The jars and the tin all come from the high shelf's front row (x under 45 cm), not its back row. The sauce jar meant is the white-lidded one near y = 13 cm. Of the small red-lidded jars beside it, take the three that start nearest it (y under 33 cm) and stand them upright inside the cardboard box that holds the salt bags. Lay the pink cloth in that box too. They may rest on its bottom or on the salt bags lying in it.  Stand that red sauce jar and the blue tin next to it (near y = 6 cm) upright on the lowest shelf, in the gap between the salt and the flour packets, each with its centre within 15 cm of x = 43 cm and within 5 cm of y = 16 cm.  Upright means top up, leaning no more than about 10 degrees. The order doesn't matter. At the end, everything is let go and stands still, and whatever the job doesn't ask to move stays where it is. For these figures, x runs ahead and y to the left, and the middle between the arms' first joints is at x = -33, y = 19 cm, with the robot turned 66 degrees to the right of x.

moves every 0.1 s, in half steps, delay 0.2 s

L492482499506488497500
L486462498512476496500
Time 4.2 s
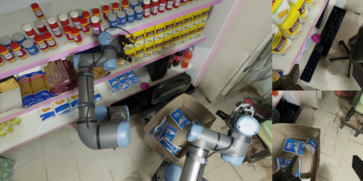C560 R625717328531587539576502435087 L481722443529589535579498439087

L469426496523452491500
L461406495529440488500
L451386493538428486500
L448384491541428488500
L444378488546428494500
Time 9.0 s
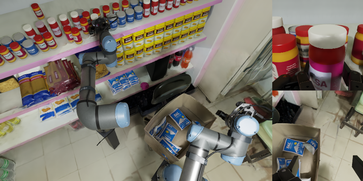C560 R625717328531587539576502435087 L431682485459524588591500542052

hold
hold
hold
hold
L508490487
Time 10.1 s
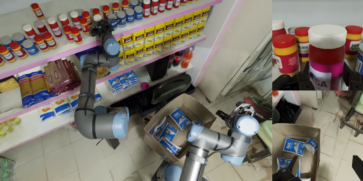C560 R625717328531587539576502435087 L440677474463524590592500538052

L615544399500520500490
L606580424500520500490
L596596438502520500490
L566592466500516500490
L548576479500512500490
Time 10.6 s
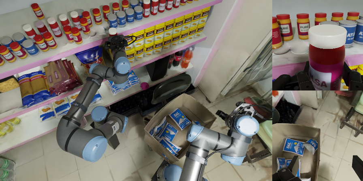C560 R625717328531587539576502435087 L465686452477524594597500524052

L520538495
L508520497
hold
hold
hold
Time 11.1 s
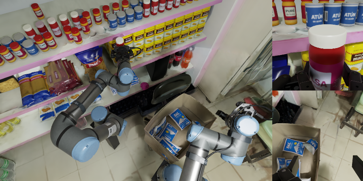C560 R625717328531587539576502435087 L473698449483524595598500518052

L512528496500504502490
L525554494500508500490
L544600496500514500490
L552624499500516500490
L555648502500518502490
L553650507500518500490
L550654509498520500490
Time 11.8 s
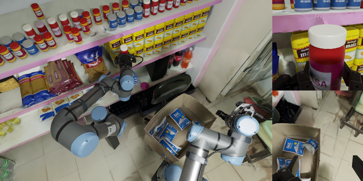C560 R625717328531587539576502435087 L480715448491524597600500510052

L550654511498520500490
L546652512498518500490
L544650512500516500490
L540640510500516500490
L538634509500516502490
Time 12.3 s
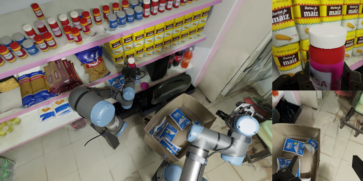C560 R625717328531587539576502435087 L491749450505524597600500495052

L535626507500516500490
L535626505498514500490
L535630503498516500490
L535634503500516500490
L535646501500518500490
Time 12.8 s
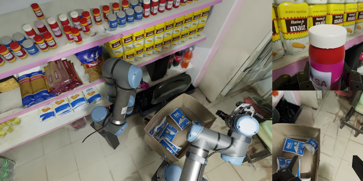C560 R625717328531587539576502435087 L500778452517524596599500483052

L534652499500518500490
L534656497498518502490
L532656495500516502490
L530658496500514500490
L526660496500514500490
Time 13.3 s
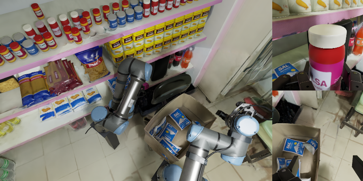C560 R625717328531587539576502435087 L507811452530524592595500469052

L520660499500510500490
L514658500500506500490
L503660504500500500490
L493658507498496500490
L468654515500486500490
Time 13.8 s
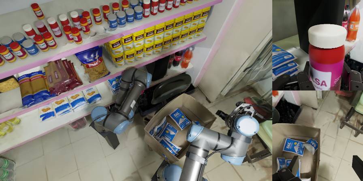C560 R625717328531587539576502435087 L512847452537524590593500462052

L449648521500478500490
L413630527502470500490
L393616529504464499490
L366586527504460499490
L356566524502458500490
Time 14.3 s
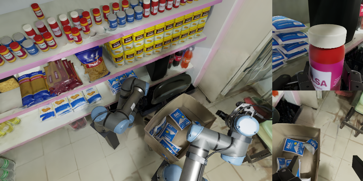C560 R625717328531587539576502435087 L502879456524523594597500476052

L343540520500458500490
L341530517498458500490
L338518513498458498490
L338514511496460499490
L340510509498460498490
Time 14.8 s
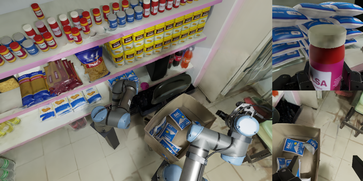C560 R625717328531587539576502435087 L469891462492522597600500508052

L342508508498462500490
L361504504498464500490
L379502501500468500490
L402502508500476500490
L406502521500480500490
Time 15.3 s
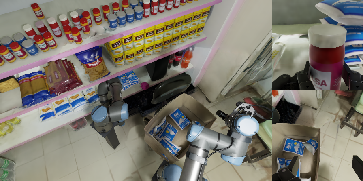C560 R625717328531587539576502435087 L434893464464524590593500537052

L434508530500490500490
L452510533500494500490
L479516523
L488518514
L497512507500500500514
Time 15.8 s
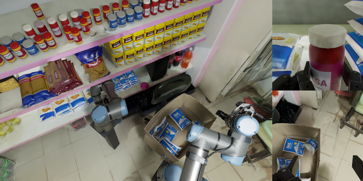C560 R625717328531587539576502435087 L418895468454524586588500547052

L500508502500500500513
L500502500500500500513
L500500500500500500508
hold
hold
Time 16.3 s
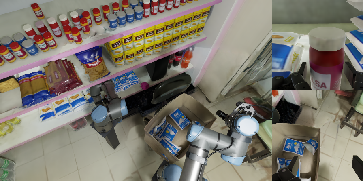C560 R625717328531587539576502435087 L417897470454524585588500547065

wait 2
L515496480
L530490457
L562484451500506500500
L581482460500510500500
L613486486500526500500
L630492502500536500500
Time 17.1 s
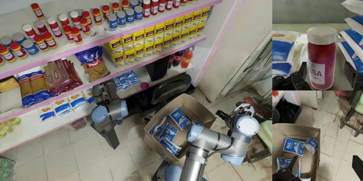C560 R625717328531587539576502435087 L424895464456524586589500546065

L654500515502544500500
L669506510502542502500
L679508509504542501500
L677504509504542501500
L676490503504544499500
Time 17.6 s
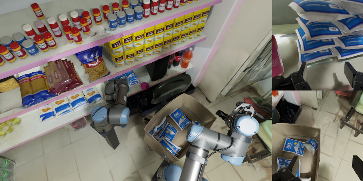C560 R625717328531587539576502435087 L456894463481523595598500519065

L673476496502544500500
L665446481498544500500
L656424472496544501500
L628390464494542501500
L610372462496540501500
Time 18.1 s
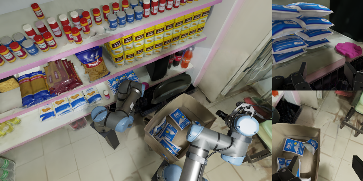C560 R625717328531587539576502435087 L495889462514522596599500485065

L574348465498530500500
L556338468500524500500
L523328477500512500500
L507326481
L484326488502492500500
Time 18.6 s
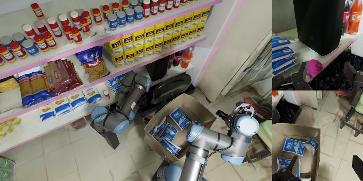C560 R625717328531587539576502435087 L514858454538525589592500461065

L472328490502486500500
L458328492502478500500
L452330493500476500500
L444334492500472500500
L438336491500470500500
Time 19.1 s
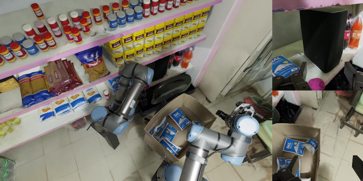C560 R625717328531587539576502435087 L510820451531524592595500468065

L432340489500468498500
L428344490502468498500
L428354490502470500500
L428362490502470500500
L428366488500472500500
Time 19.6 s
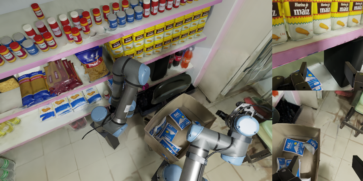C560 R625717328531587539576502435087 L495784449508525597600500491065

L426368488500472498500
L419364487500472500500
L415362488502470500500
L409354485500468500500
L407352485500466498500
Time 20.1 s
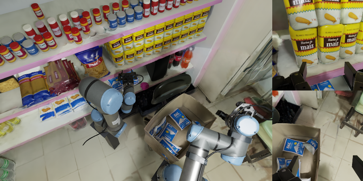C560 R625717328531587539576502435087 L478754446487525596599500514065

L403348484498466498500
L403352484498466498500
L402352482496468499500
L402352480495468497500
L402352478493468495500
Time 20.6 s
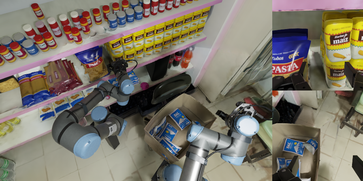C560 R625717328531587539576502435087 L457721443463526589592500538065

L402354478493468495500
L400358482491468493500
L397360486491468493500
L396390505493472493500
L398422521495476495500
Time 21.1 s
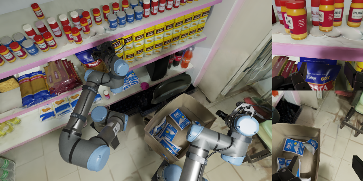C560 R625717328531587539576502435087 L435689439443533575580500560065

L416472536495486497500
L435496540498492498500
L467510527
L484506514
hold
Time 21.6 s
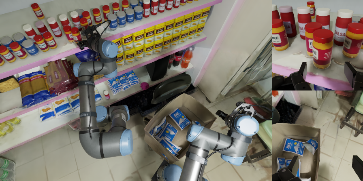C560 R625717328531587539576502435087 L416677444435537566571500570065

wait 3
L484510516500498500500
L468520533500494500500
L449532552500492500500
L443536557498494500500
L448532550
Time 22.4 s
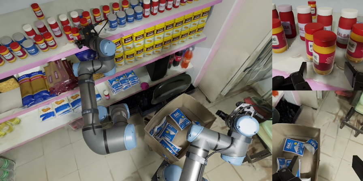C560 R625717328531587539576502435087 L412679448433537565569500572065

L461526538
L475518524
L480514517
L489508510500500500460
L495504505500500500460
